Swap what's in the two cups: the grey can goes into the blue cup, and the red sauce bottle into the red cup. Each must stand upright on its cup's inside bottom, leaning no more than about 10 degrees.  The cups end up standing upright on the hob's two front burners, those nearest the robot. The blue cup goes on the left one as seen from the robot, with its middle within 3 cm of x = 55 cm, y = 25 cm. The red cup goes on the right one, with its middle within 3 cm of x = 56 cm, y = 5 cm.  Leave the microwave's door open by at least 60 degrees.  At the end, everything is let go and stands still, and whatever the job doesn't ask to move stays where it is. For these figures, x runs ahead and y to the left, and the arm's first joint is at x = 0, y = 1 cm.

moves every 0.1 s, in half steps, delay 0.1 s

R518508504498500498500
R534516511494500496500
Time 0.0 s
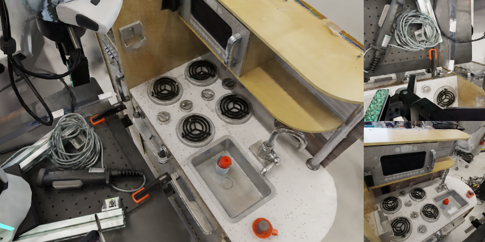C559 R445612345474596513454476586088e367515272

R558534513490500490500
R578548513484500486500
R566540509484500490500
R572544505482500490500
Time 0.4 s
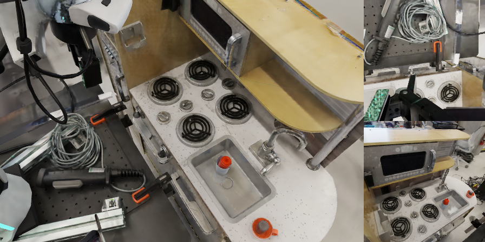C559 R452618347479597509453482586088e372512276

R580546502482502488500
R590552498482502486500
R592556492482502486500
R594558486482502486500
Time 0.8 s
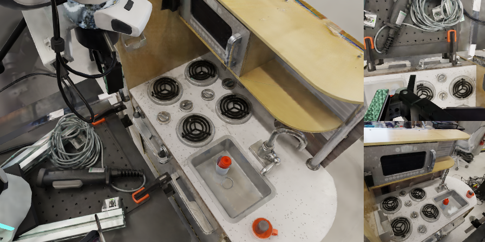C559 R461623347484599503452489587088e380509283

R596558484482502488500
R572542489486502490500
R572540485488502492500
R576542481488502490500
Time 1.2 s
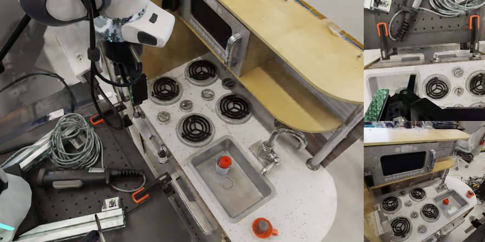C559 R473632344490599496452498588088e391507291

R585546474488502488500
R566538479490502490500
R568540477490502492500
R573542473490502490500
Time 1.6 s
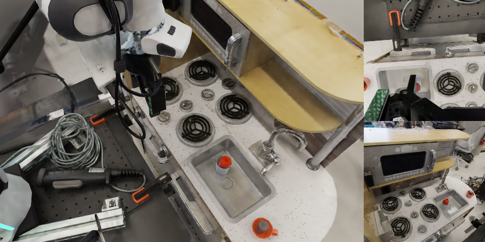C559 R481638340494599492452504587088e399507296

R583546468490502490500
R567538473492504492500
R569542471494504492500
R573544467494504492500
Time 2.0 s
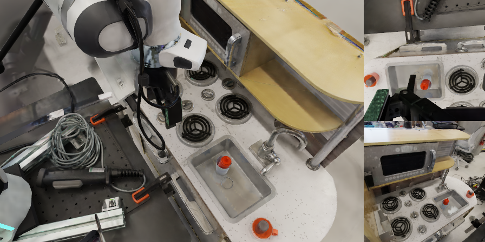C559 R490644336498599488452509587088e408507299

R581548460494502490500
R565536467494502492500
R567540465496502494500
R571542463496502494500
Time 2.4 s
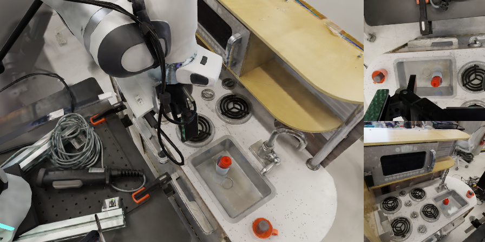C559 R498650331501599486453513587088e416509302

R581546456496502492500
R565538463496502494500
R567542461498502494500
R569544461
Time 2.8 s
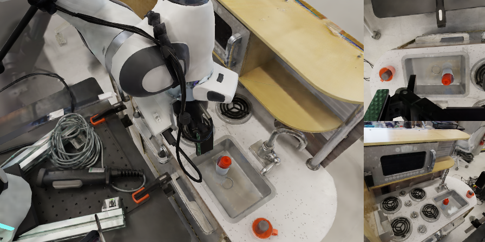C559 R507655325502599485454514588088e425512303

R577548453498500494500
R563536463
R565540459
R569544457500498496500
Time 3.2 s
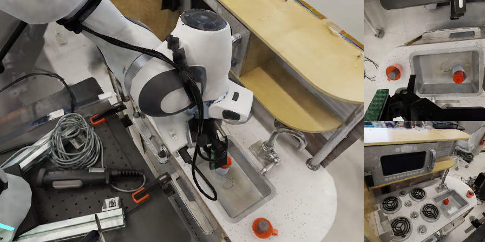C559 R514661320503599485456515589088e432515304

R577548451
R581554446502496496500
R583558444504496498500
R583560446
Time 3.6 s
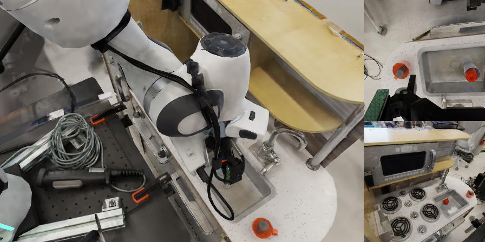C559 R523668313505599485456515589088e441521304

R581562448506498500500
R581564452508500500500
R579564455510500500500
R579566457512500500500
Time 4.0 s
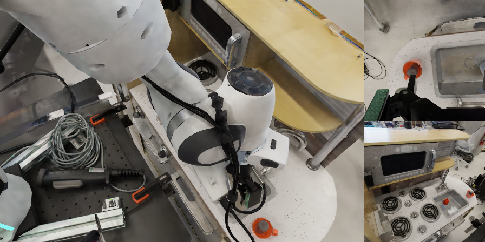C559 R533676304504599487457513589088e451528301

R579566459512500502500
R579568459514498502500
R579572463514498502500
R577574467516500504500
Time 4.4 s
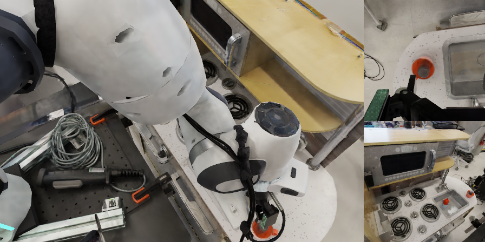C559 R542685297503600492457508590088e460538296

R571572471514500506500
R554556483512500504500
R548548491510498504500
R540542499508498502500
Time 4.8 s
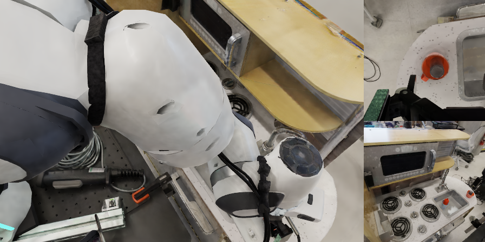C559 R550695292501600497457503590088e467547291

R536536501506498502500
R532532501
R528528501
R522520500
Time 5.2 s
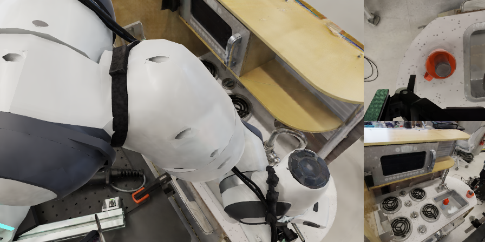C559 R554700292501600498457502590088e470553289

R518516502
R514516502
R510516504
R510516504
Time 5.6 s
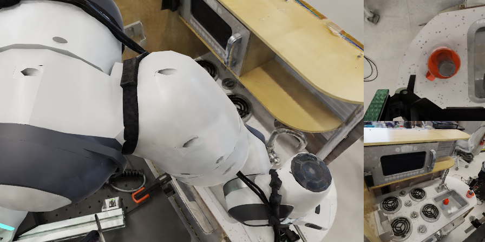C559 R555703292501600499457502590088e471557289

R508516504
R508510504
R508504502
R508500502
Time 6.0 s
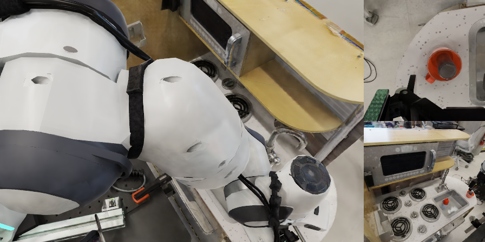C559 R555705292500600499457501590088e472558289

R508498502
R506496502
R504498502
R502498502
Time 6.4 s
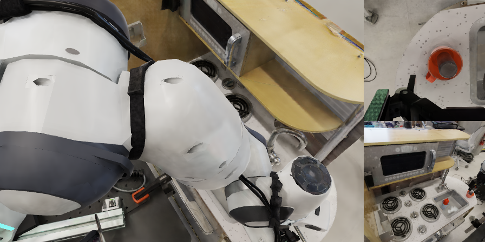C559 R556705292501600499457501590088e472559289

hold
hold
hold
hold
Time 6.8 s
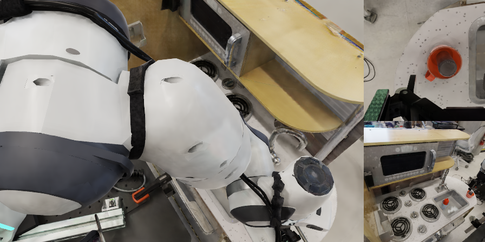C559 R556705292500600500457500590088e473559289

hold
R502514498
R502530498
R502544498
R502550498
R504548498
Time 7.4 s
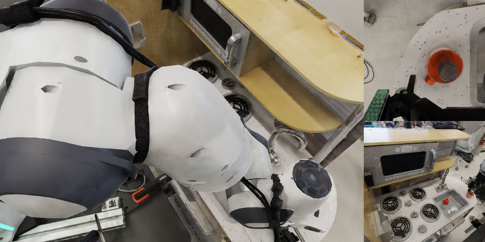C559 R555709292499600500457499590088e473562289

R506540498
R508526496
R510520496
R508516496
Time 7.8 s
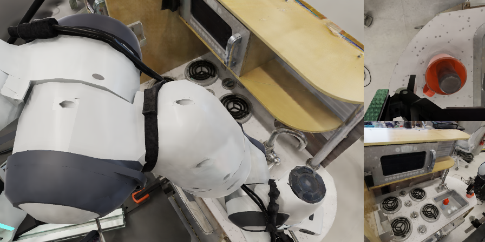C559 R555714292498600500457499590088e475566289

R506518496
R504520496
R504522496
R506516496
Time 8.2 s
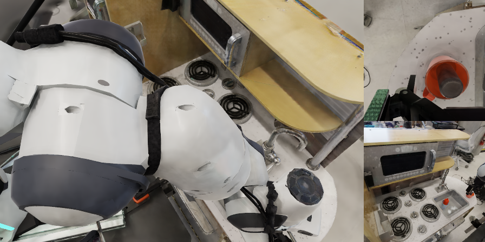C559 R554717292498600501457499590088e475568289

R508510496
R508504496
R508500496
R506500494
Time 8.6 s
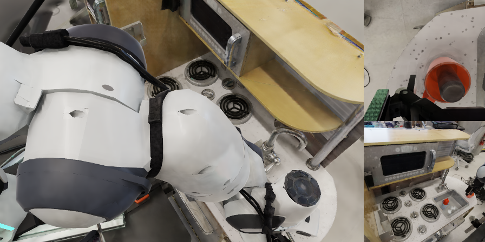C559 R555718293499600501457499590088e476569289

R502500496
hold
hold
hold
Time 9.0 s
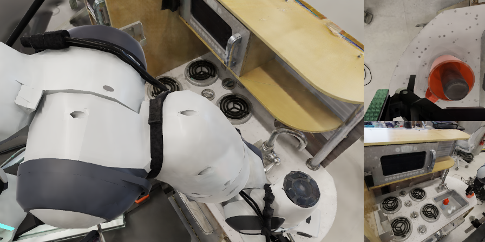C559 R556718292500600500457500590088e476569289

hold
hold
hold
hold
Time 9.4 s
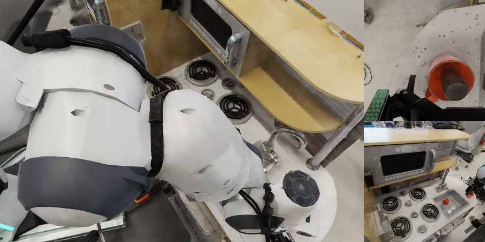C559 R556718292500600500456500590088e476569289

hold
hold
R496500498500502502460
R498500500500502502460
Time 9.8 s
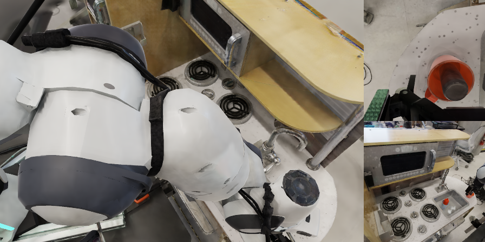C559 R555718292500600500456500590084e476569289

R498498500500502502460
R498498500500502502460
R498498500500502502460
R498500500500502502460
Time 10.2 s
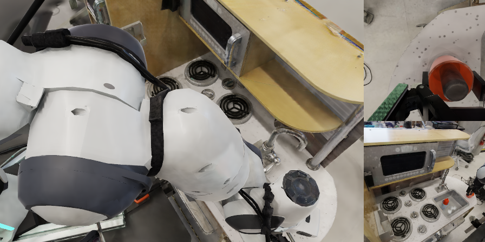C559 R555718292500600500457500590058e476569289

R498498500500500502460
R498500500500500502460
hold
hold
hold
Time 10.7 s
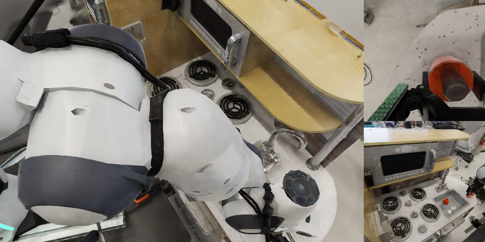C559 R555718292500600500457500590058e476569289

hold
R492486502
R484472504
R478452520
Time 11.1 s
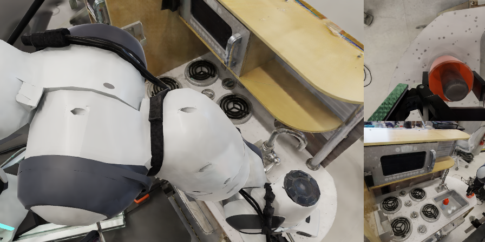C559 R555718292499600500457500590058e475568290

R473432536
R463428557
R453432575
R449442577500498498490
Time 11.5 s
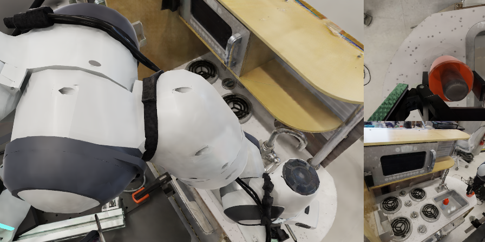C559 R552711298499600500456500590058e473562293

R444452581
R446460579
R449464575502498494490
R449468575502498494490
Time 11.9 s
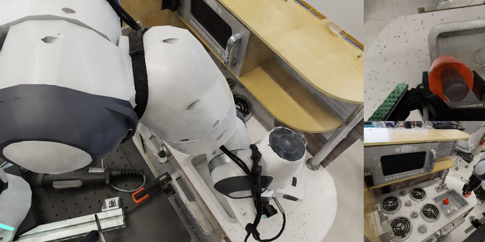C559 R544706311497600500455499589057e471555299

R451470577500498494490
R453472577500498494490
R452474581500498494490
R452476581500498494490
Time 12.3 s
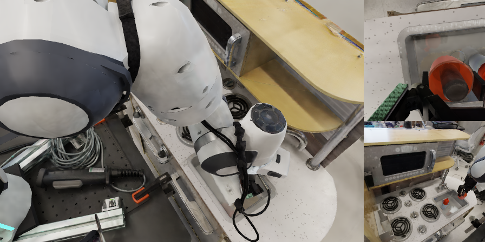C559 R537704323497600499454499589057e468551305

R455478577500498494490
R457482577502498494490
R458484579502498492490
R461486577502498492490
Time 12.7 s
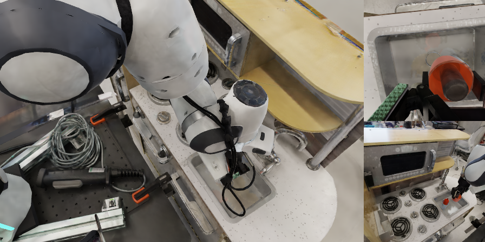C559 R530703336497600499453499588057e465548312

R460488579502498492490
R460490583502496494490
R464492581502498494490
R466496583502498494490
